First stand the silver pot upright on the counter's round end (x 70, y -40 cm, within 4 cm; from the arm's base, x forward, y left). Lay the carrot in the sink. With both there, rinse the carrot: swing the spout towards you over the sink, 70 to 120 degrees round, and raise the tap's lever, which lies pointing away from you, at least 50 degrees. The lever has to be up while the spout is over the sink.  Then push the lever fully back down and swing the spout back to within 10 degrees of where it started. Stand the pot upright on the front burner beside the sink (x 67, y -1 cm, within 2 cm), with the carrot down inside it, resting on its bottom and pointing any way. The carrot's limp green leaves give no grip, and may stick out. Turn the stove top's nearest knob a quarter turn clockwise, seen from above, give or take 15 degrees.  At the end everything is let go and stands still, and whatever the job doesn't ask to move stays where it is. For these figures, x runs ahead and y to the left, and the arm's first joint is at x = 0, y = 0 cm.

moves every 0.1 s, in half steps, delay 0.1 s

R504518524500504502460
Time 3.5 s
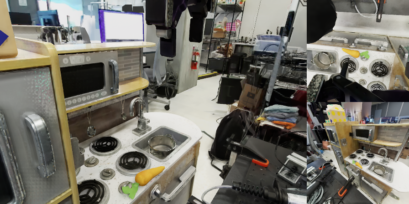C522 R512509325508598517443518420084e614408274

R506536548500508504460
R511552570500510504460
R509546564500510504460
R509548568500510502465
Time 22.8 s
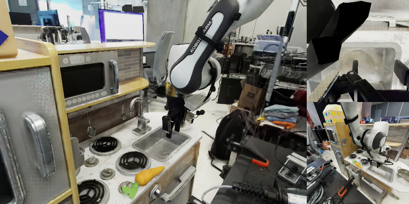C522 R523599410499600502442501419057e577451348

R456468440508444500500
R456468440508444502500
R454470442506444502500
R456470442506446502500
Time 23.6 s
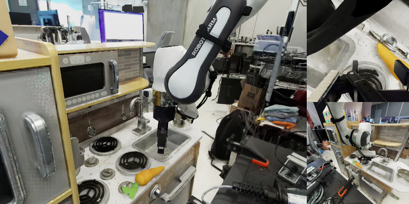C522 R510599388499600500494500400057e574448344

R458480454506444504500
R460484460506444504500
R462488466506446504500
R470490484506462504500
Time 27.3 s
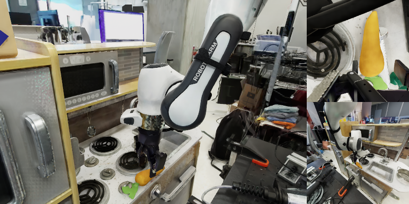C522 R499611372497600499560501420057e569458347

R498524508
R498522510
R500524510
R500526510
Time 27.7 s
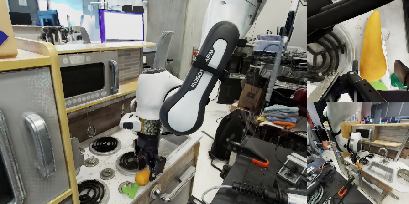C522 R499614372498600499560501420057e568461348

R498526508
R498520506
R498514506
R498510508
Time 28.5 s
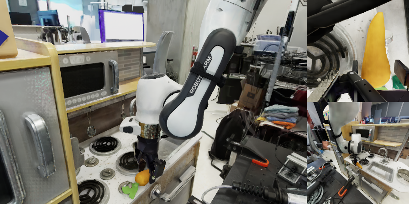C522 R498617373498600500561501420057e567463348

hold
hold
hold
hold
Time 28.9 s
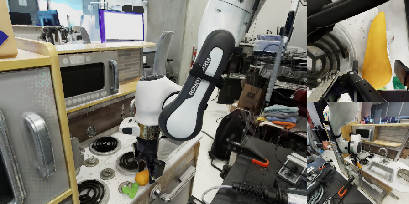C522 R498618374499600501561502421057e566463347

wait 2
R500500500498502500460
R500500500498502500460
R500500498498502500460
R500500498498500500460
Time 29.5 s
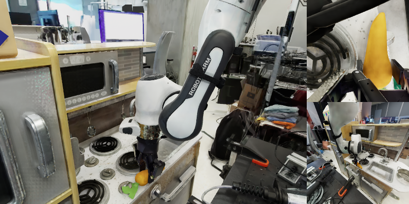C522 R498618374499600501561502421040e566463347

R500500498498500500464
R500500498498500500467
R500500498498500500467
R500500498498500500467
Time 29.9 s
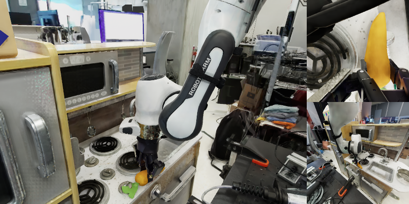C522 R499618374499600501560502420034e566463347

hold
hold
hold
hold
R502476498
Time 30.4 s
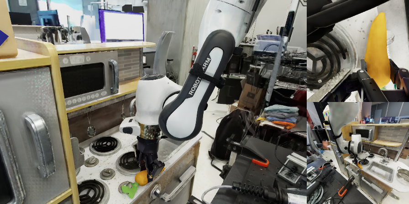C522 R498618374498600501560502420034e566463347

R502452498
R504432504502514498490
R512416508502532498490
R520416516504546496490
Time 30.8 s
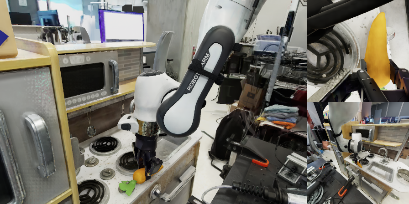C522 R496614374497600500557502418034e567462347

R530422518504554496490
R536440534504556496490
R542456548504558496490
R549474566504558496490
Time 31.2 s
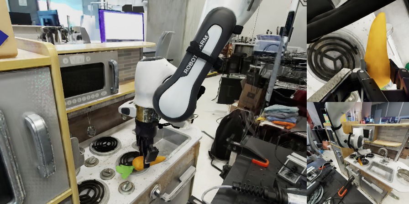C522 R497606379497600501535502406034e568456346

R549484578504560498490
R545490588504560498490
R537494592504560498490
R531498594504560498490
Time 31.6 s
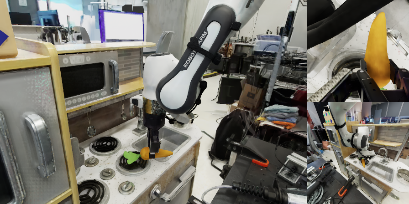C522 R503604390497600502507502400034e570455346

R527502594504560498490
R525508594504560500490
R525510596504560500490
R525512598504560500490
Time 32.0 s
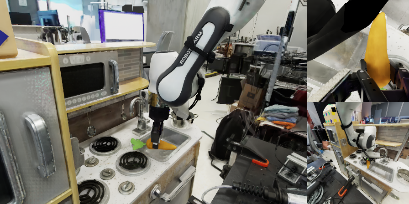C522 R507604403498600503478502402034e572457348

R525512598504560500490
R523510598504560500490
R523510598504560500490
R521516590504560500490
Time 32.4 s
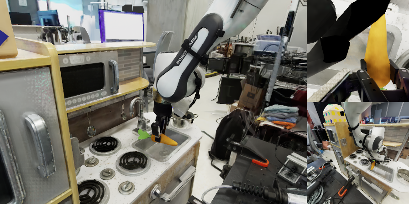C522 R511605416497600504451502413034e572462351

R519520584504560500490
R515530572504560500490
R511538564504560500490
R506546552504560500490
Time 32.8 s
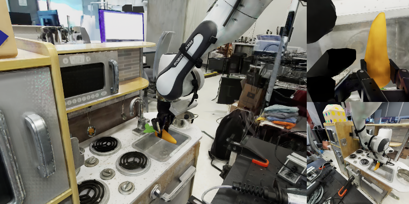C522 R515608427497600505428501431034e572469353

R504550546504558500490
R500556536504558498490
R498558530506558498490
R496562524506560498490
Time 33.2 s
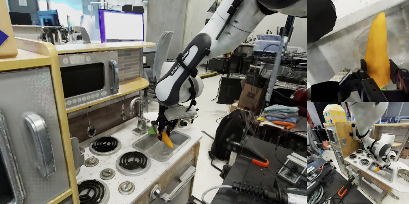C522 R516616431496600505411499455034e571477354

R494562520506558498490
R492544520508542498490
R494538522508526498490
R494532522508514498490
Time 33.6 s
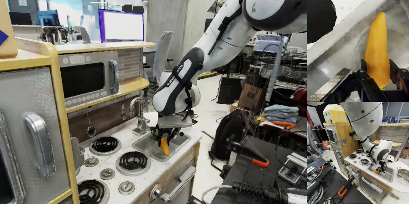C522 R516625431497600505403499478034e568485354

R496528524508510498490
R498526522508508498490
R498522522508506498490
R496518520508504498490
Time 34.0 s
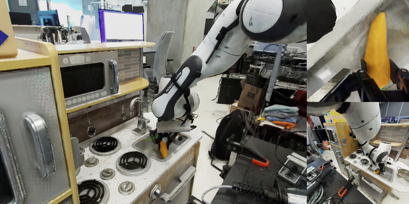C522 R516630431497600505402498482034e568490353

R496516520508504498490
R496514520508504498490
R496514518508504498490
R496510518508504496490
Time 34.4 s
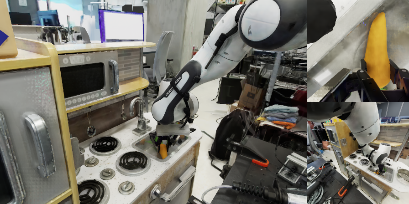C522 R516633432497600505402498482034e568494353

R496506518508502496490
R498502518508502496490
R498500516508502496490
R500500514506502496490
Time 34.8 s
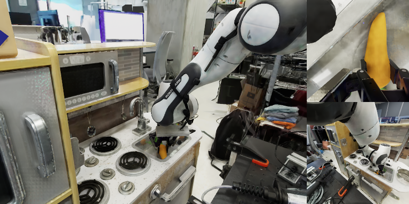C522 R516635432497600506402498482034e568495353

R500498514506502496490
R500500512506502496490
R500500508
R502500504
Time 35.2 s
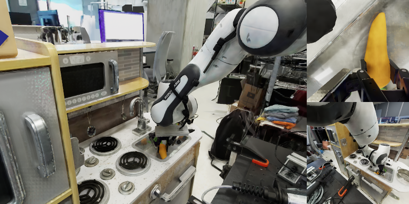C522 R515634434498600508401500483034e567496353

hold
hold
hold
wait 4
R502500498500500500527
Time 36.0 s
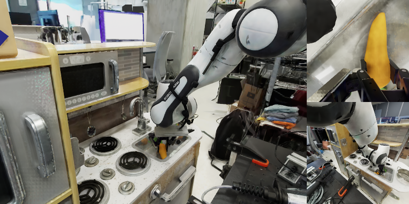C522 R515634434499600509401501483034e566497352

R502500498500500500527
R502500498498500500527
R500500498498500500519
R500498498500500500511
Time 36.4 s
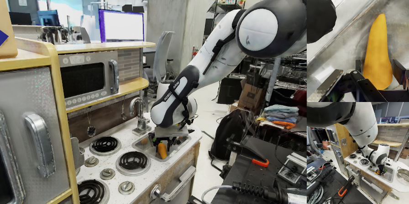C522 R516635434499600509401501483053e566497352

hold
R498496498
R498496498
R498498498
R498498498
R498498498
R498498498
hold
R500464496
R500432494502498502500
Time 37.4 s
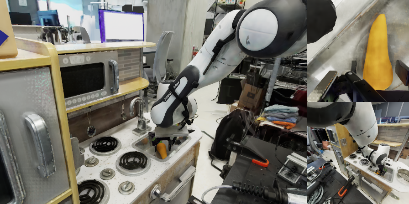C522 R515635434499600509401500483060e566496352

R498400490514492506500
R498378482526486508500
R490378470534482510500
R488384460538482508500
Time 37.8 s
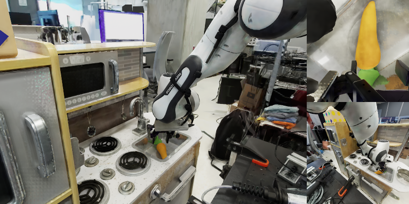C522 R512623437492598519402496479060e565486351

R474400454542482506500
R460410456542482504500
R448424460542484504500
R438434469542486504500
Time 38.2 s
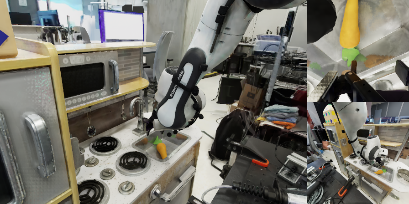C522 R504610432483591539405496468060e557474343

R452448480534490502500
R448450488534492502500
R442452496538492504500
R448460502536492504500
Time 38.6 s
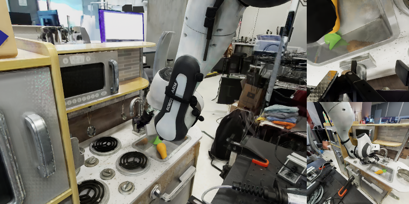C522 R493601427478582552408500461060e546473330

R442464520534492502500
R442466536532492502500
R450468546528494502500
R458474560522496502500
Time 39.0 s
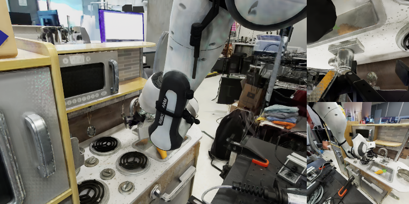C522 R485596426475574563410505458060e538478319

R469482564514498502500
R475488566510498502500
R479492562508500502500
R482496554
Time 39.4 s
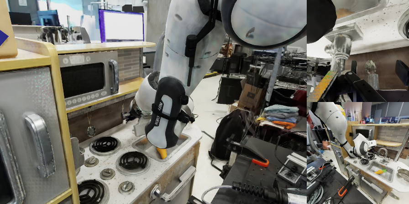C522 R482593432473570567410506457060e538482319

R484498546
R484498540
R484498538
R486496538
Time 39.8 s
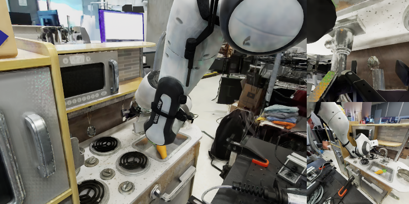C522 R481592436473569568410506457060e539483321

R486496538
R488498534
R488502528502496494500
R488504522502496494500
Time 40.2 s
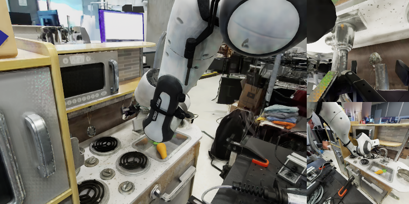C522 R481591439473568568409505458060e539484323

R490504518502496494500
R490504516502496496500
R490504516502496496500
R492504514
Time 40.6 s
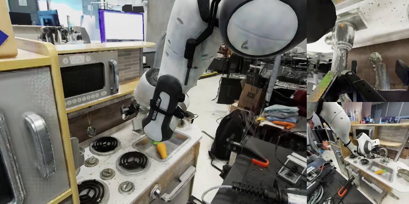C522 R480591440473568568409506458060e540485323

R494502512
R496502506
hold
hold
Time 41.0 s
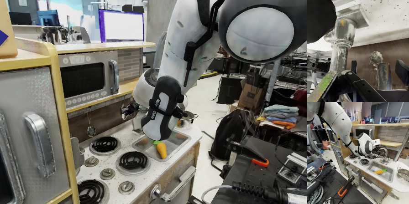C522 R479591442473568568410508457060e540486324

hold
hold
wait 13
R512496494498498498477
R522492490498496494477
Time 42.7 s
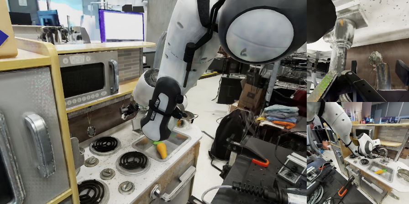C522 R479592442473568568410508457059e540486324

R536490486496490492480
R544486484496488490489
R558486488496482488500
R572484493494480486500
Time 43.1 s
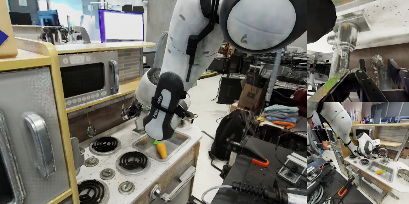C522 R482592440473570566412510454037e541482326

R578484501494478484500
R580482507494476484500
R556484504496482488500
R548486506496482490500
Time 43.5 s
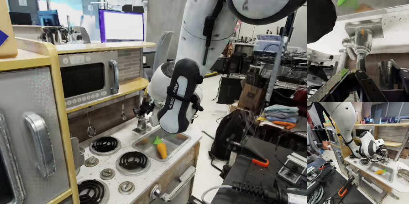C522 R492591441473574562418516445037e546475332

R538490504496484490500
R534496504496484492500
R534496508496486492500
R532498510496488492500
